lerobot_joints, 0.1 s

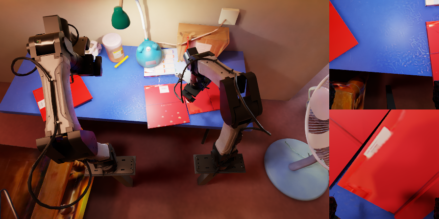R joints 17 99 71 -58 5 -31, 311 -150 84, 8 -7 -99, 73 -67 11, 93. L joints 12 78 98 -85 7 10, 274 271 309, 43 -2 -90, -1 -100 2, 94. Camera -197 2 884, 47 -1 -88, -2 -100 0
{"right_j1.pos": 17.3, "right_j2.pos": 99.4, "right_j3.pos": 70.6, "right_j4.pos": -57.7, "right_j5.pos": 5.1, "right_j6.pos": -31.0, "right_grip.pos": 99, "left_j1.pos": 11.8, "left_j2.pos": 77.8, "left_j3.pos": 97.7, "left_j4.pos": -84.8, "left_j5.pos": 6.6, "left_j6.pos": 10.4, "left_grip.pos": 100}

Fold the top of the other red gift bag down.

{"right_j1.pos": 29.5, "right_j2.pos": 94.6, "right_j3.pos": 65.2, "right_j4.pos": -55.6, "right_j5.pos": 3.9, "right_j6.pos": -41.8, "right_grip.pos": 100, "left_j1.pos": 11.8, "left_j2.pos": 77.8, "left_j3.pos": 97.7, "left_j4.pos": -84.8, "left_j5.pos": 6.6, "left_j6.pos": 10.4, "left_grip.pos": 100}
